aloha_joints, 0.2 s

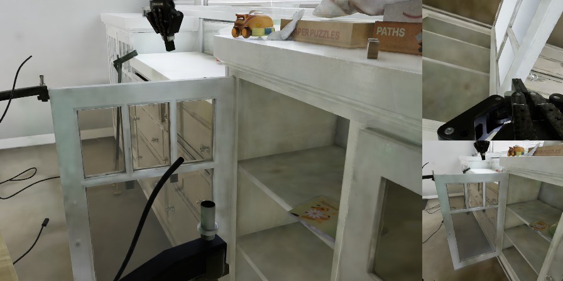R joints -45 10 70 -116 -19 129 31, 570 221 371, 18 0 -98, -8 100 -1, 0. Camera 78 -636 470, 55 76 -33, 81 -58 0
[-0.786, 0.176, 1.229, -2.019, -0.336, 2.243, 0.542, 0.00]

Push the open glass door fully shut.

[-0.713, 0.127, 1.218, -2.071, -0.375, 2.296, 0.767, 0.00]
